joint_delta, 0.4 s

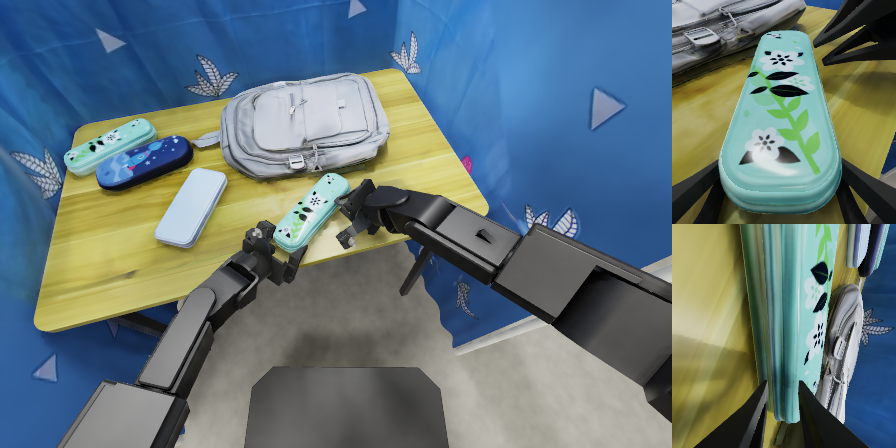R joints -32 17 60 -71 58 21 -10, 590 17 42, 48 67 -57, 34 46 82, 23. L joints -3 -14 -12 79 5 -23 -5, 514 133 12, 77 -50 -40, -55 -84 -2, 78. Torso joints 37. Base. Camera 217 24 599, 50 1 -87, 1 -100 -1

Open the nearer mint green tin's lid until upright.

R492488502519502498495499 L497505497502502499498460 B500500500
